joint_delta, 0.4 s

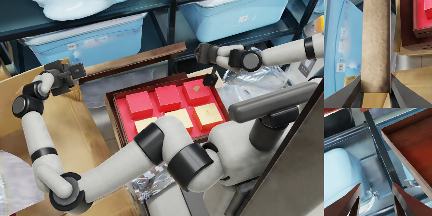R joints -75 56 -95 -119 -65 21 -38, 477 -98 163, 77 12 -62, 14 93 35, 40. L joints 2 76 18 -101 18 -25 -64, 499 356 197, 48 -58 -66, -81 0 -59, 30. Camera -263 322 1082, 51 -19 -84, -34 -94 0

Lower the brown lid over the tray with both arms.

R519506610568689323539512 L500500500500500500500470
